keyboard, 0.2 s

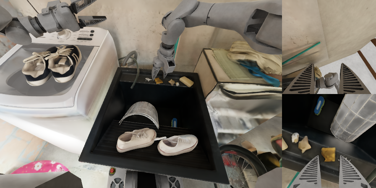R 112 506 559, -5 98 17, -97 -1 -26, 62. L -179 145 605, 92 -12 37, 1 -94 -35, 80. Base. Head 0 51. Camera 546, 0 77 64, 100 1 0

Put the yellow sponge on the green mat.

R> a1 f2 z2 L> z2
